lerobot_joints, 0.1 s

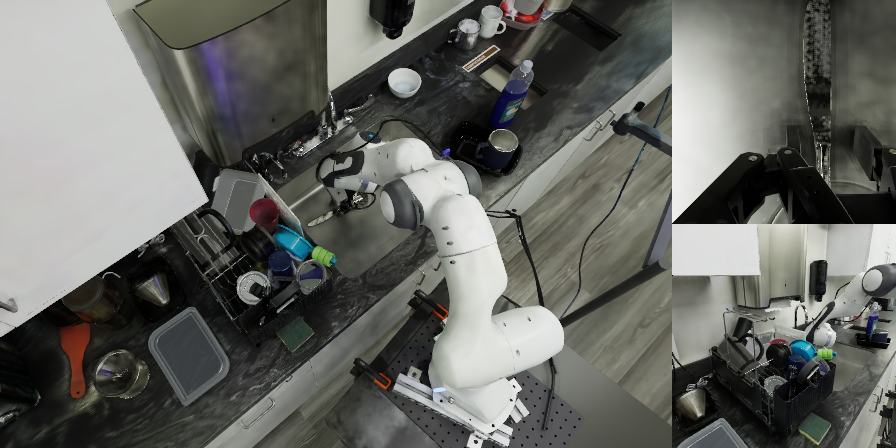R joints -29 65 5 -85 24 144 58, 619 -218 -131, 9 33 -94, 96 -29 0, 41. Camera 98 344 1251, 31 -33 -89, -74 -67 -1
{"j1.pos": -29.0, "j2.pos": 65.1, "j3.pos": 5.4, "j4.pos": -85.3, "j5.pos": 24.2, "j6.pos": 143.9, "j7.pos": 58.5, "grip.pos": 48}

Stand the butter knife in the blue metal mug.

{"j1.pos": -29.0, "j2.pos": 65.1, "j3.pos": 5.4, "j4.pos": -85.3, "j5.pos": 24.2, "j6.pos": 143.9, "j7.pos": 58.5, "grip.pos": 0}
